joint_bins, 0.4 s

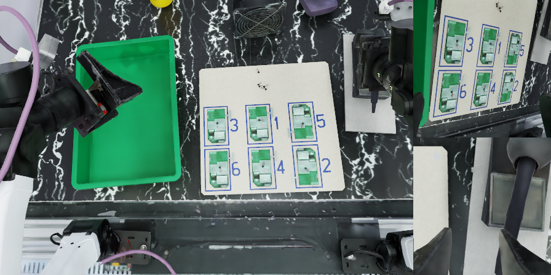R joints 10 81 55 -18 5 4, 375 -255 146, 73 3 -68, 6 -100 3, 35. L joints 4 56 60 -47 28 -36, 258 228 257, 68 -41 -61, 19 -71 68, 87. Camera 3 11 850, 29 9 -95, 4 -100 -8

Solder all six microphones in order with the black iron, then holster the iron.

120 141 119 152 138 140 103 128 128 128 128 128 128 254
